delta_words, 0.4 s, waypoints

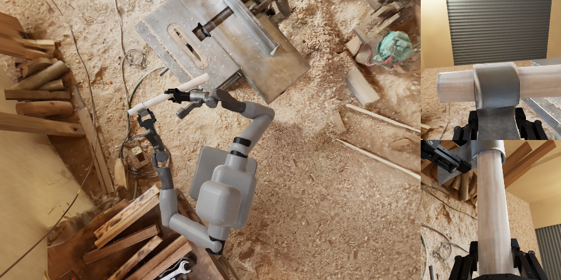R -213 1259 314, -92 37 15, -25 -82 52, 39. L -349 1296 232, -39 -8 92, 92 -3 39, 46. Camera 1514, 0 100 7, 100 0 0

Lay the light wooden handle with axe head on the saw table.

R right 0 tipaway 0 close 39 L right 15 up 2 away 7 tipright 1 close 45
